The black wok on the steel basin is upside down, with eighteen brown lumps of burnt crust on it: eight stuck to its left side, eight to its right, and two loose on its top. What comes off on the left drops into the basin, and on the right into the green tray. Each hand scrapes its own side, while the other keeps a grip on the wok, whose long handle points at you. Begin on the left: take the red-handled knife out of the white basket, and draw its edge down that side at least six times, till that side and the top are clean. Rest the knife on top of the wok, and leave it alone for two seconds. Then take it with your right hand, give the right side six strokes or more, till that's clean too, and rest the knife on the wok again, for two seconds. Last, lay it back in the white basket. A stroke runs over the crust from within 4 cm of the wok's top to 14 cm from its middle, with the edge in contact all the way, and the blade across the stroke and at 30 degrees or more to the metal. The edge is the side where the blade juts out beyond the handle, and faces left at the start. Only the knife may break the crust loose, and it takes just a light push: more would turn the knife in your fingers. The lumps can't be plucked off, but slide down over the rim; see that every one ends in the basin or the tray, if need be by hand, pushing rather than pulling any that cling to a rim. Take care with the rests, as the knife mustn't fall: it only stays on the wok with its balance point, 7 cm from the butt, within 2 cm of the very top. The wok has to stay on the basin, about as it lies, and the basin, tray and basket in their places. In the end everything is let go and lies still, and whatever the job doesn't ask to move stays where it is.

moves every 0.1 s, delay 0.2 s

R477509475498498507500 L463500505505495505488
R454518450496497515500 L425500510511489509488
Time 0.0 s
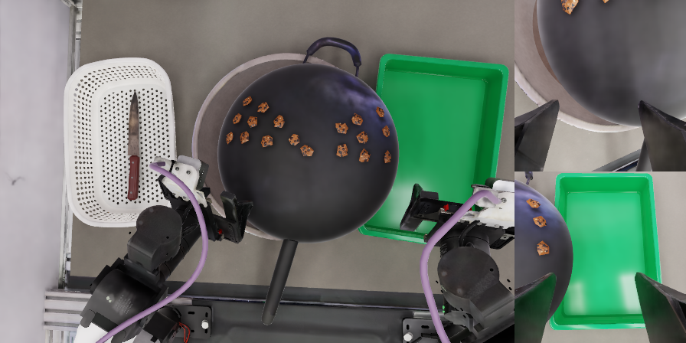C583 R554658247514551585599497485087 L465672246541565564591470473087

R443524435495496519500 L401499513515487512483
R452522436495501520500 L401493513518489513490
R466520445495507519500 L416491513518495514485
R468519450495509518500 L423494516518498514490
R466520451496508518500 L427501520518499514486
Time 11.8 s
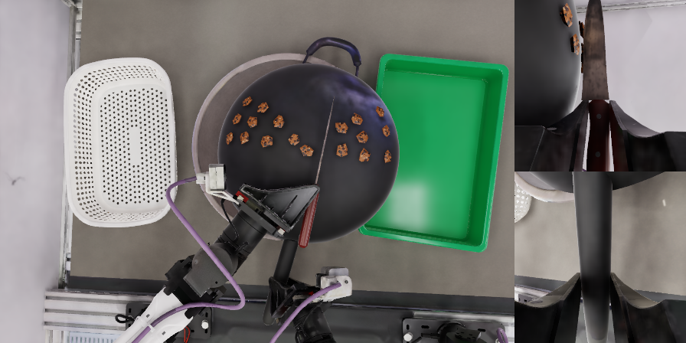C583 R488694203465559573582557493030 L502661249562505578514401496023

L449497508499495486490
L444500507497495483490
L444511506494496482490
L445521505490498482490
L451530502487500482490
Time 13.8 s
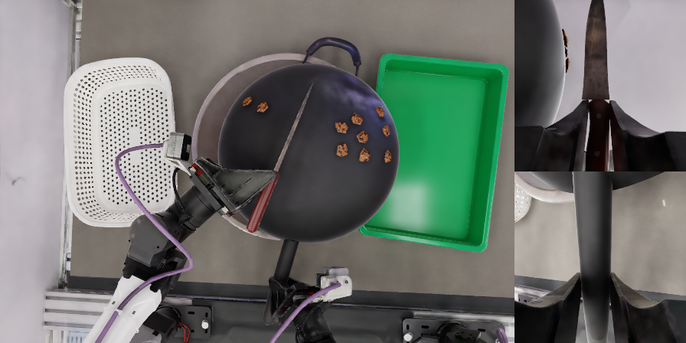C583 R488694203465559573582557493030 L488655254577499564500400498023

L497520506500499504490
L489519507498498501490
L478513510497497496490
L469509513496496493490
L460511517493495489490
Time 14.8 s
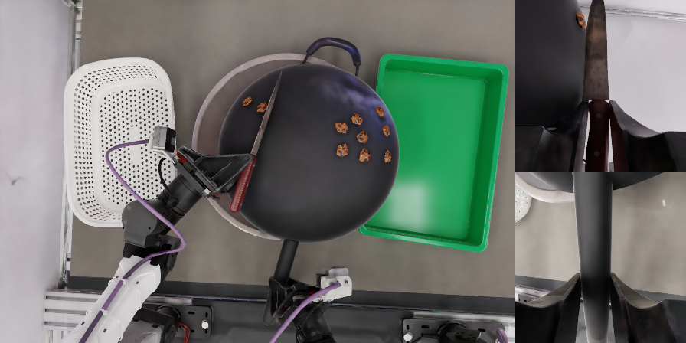C583 R488694203465559573582557493030 L475666263570499572493400505023

L474532504485508491490
L481535500486513494490
L484510501493510497490
L486486504500506499490
L508457499505509501490
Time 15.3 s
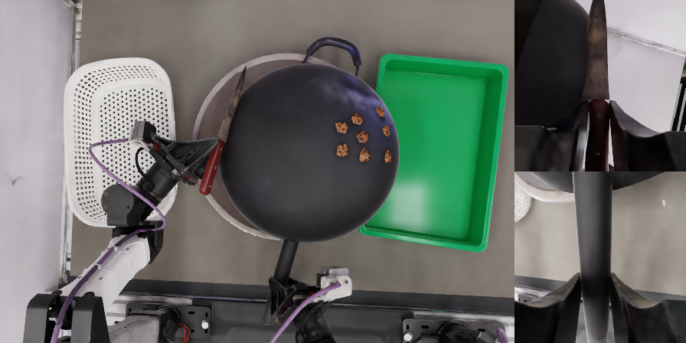C583 R488694203465559573582557493030 L459677270567501574481404519023

L525435497509512504490
L552427485514520509490
L574433473516527515490
L577458464514528518490
L568479462513524519490
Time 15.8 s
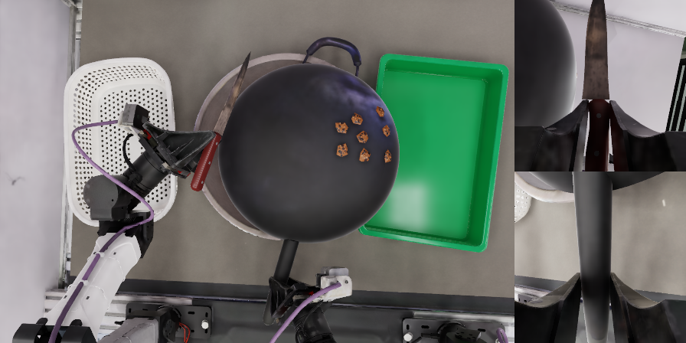C583 R488694203465559573582557493030 L465658270575495566485402509023

L546503468509516516490
L532516474506510513490
L518521483504505509490
L509522489503502506490
L503522493501500504490
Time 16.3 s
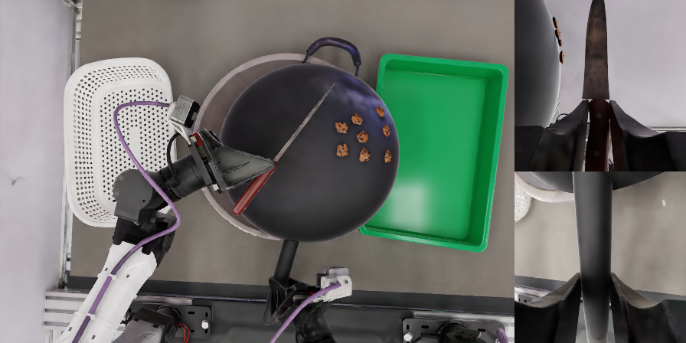C583 R488694203465559573582557493030 L488651258590499543502400495023

L501519496501500503490
L502510497502501502490
L503506498502501502490
L502506498
L502507498
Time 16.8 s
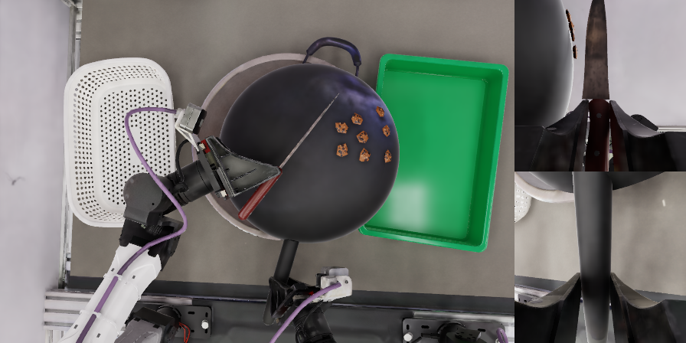C583 R488694203465559573582557493030 L489656257590502543505400494023

L502507498
L502507498
L502507498
L502506498
L501504499
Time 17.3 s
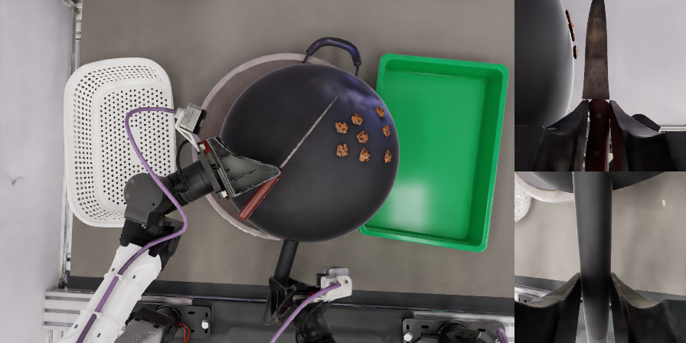C583 R488694203465559573582557493030 L489656257590502543505400492023

L500503500
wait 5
L499509500497500501490
L498517501494499502490
L493520504493499501490
L489519508492498499490
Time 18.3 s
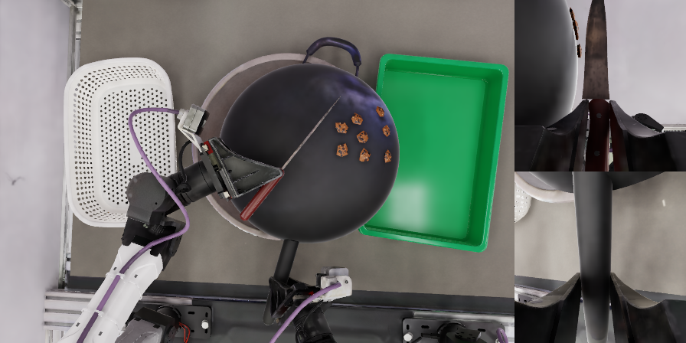C583 R488694203465559573582557493030 L489658256591503542507400493023

L480510516493496496490
L472506522492495492490
L463506529490493490490
L459506532490493488490
L458511532487494488490
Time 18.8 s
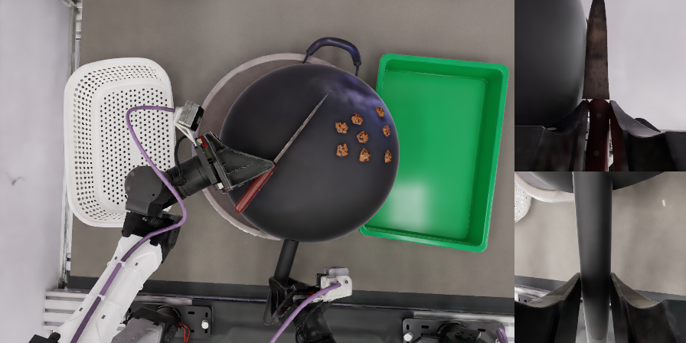C583 R488694203465559573582557493030 L485663261589503545504400499023

L458514531486495488490
L463520528483498489490
L468525525481501490490
L477528516482508493490
L485532508483514496490
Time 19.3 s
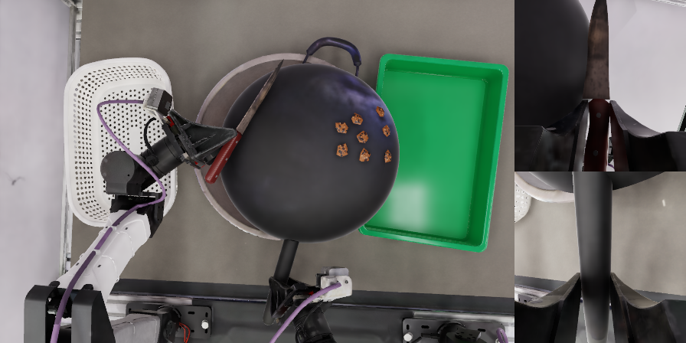C583 R488694203465559573582557493030 L468670274583500556491401513023

L485508509491510498490
L483483511498504499490
L499455487505495500490
L513433466512488502490
L541431439516482509490
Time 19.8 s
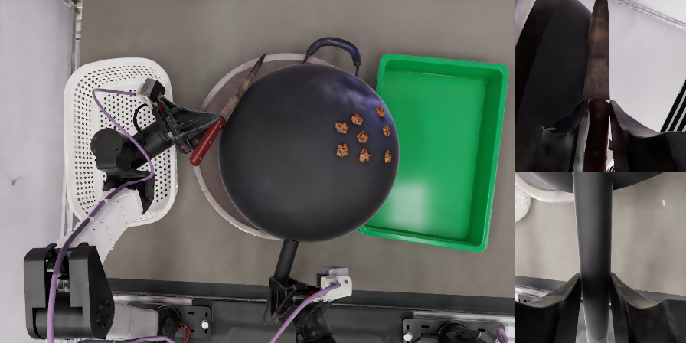C583 R488694203465559573582557493030 L461677281584504554487405527023

L567439425517480515490
L580467437516482520490
L574495459511480522490
L547521492505480521490
L527534510502482519490
